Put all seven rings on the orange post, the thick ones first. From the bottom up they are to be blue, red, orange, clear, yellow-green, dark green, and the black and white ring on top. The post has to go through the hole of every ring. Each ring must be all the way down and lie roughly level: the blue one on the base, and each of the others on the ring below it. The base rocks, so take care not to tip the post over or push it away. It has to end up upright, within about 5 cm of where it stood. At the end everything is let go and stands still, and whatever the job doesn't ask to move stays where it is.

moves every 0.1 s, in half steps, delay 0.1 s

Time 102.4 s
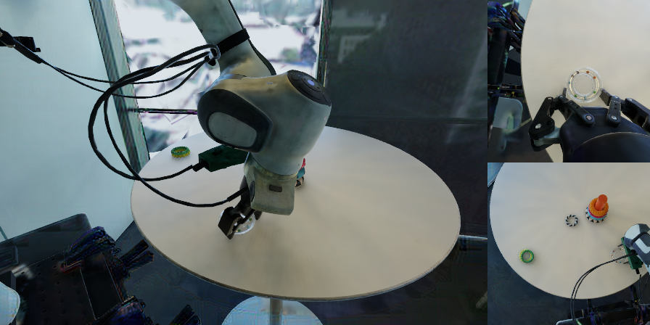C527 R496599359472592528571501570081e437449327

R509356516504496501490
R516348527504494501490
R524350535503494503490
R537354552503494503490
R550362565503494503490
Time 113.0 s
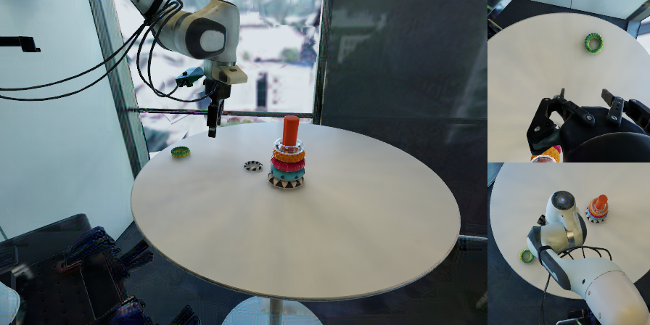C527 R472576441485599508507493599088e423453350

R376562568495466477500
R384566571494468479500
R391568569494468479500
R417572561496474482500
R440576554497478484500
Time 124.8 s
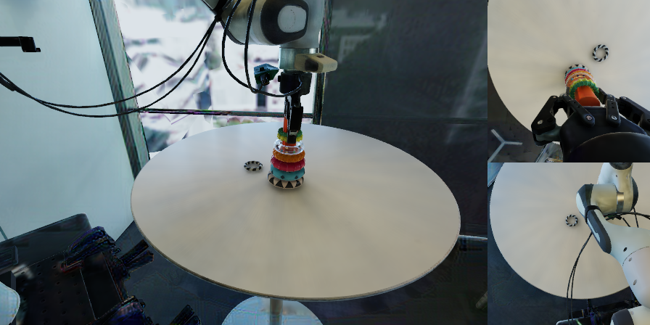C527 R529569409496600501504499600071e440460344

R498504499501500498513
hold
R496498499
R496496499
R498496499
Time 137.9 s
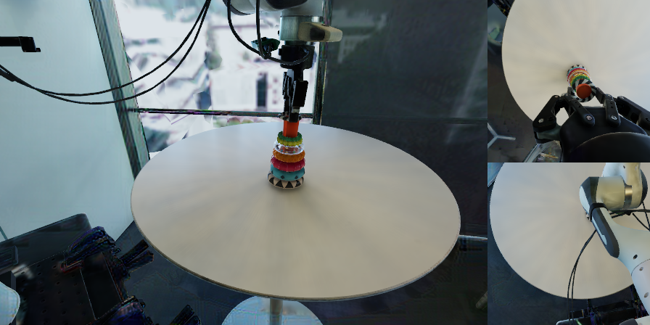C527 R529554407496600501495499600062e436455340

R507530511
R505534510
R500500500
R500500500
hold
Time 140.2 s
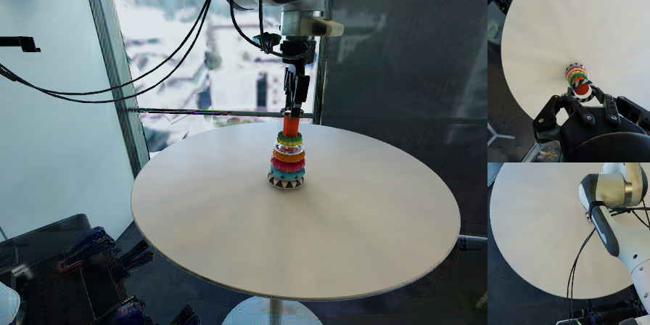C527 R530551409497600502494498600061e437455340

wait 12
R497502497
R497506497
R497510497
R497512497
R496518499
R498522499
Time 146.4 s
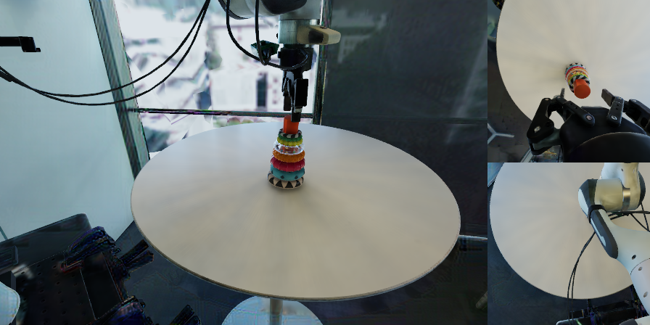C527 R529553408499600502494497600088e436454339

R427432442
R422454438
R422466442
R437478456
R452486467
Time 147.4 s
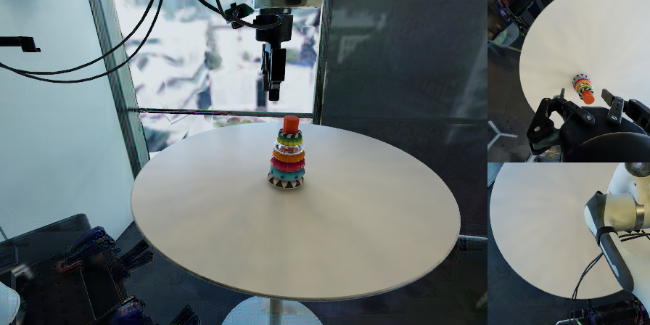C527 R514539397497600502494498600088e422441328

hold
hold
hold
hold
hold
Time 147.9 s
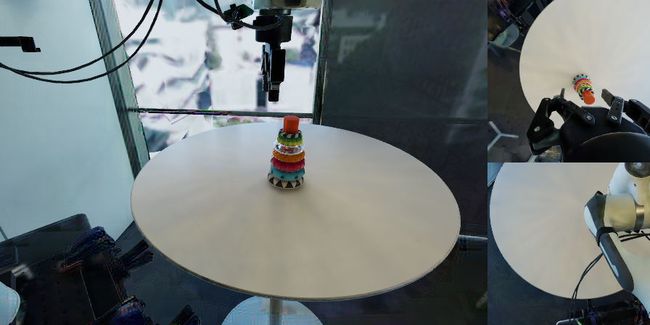C527 R514540397497600502494498600088e422441328

hold
hold
hold
hold
hold
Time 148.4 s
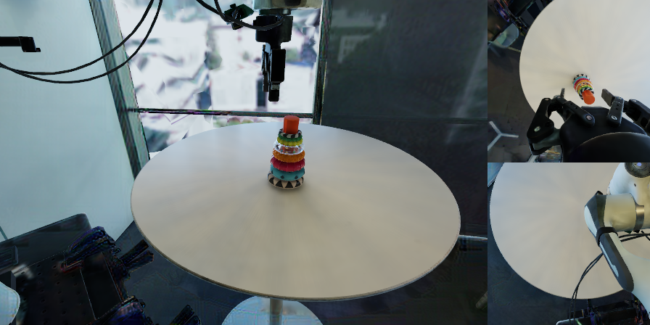C527 R514539397497600501495498600088e422441328

hold
hold
hold
hold
hold
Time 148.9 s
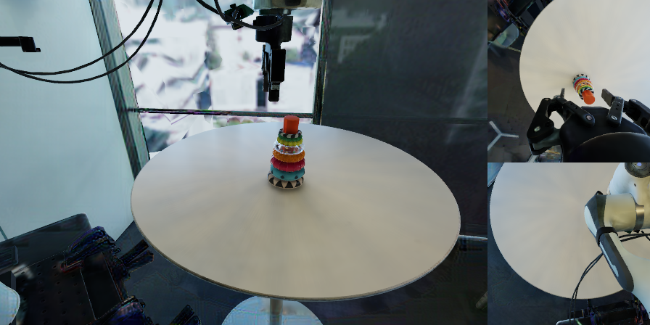C527 R514539397497600501495498600088e422441328

done
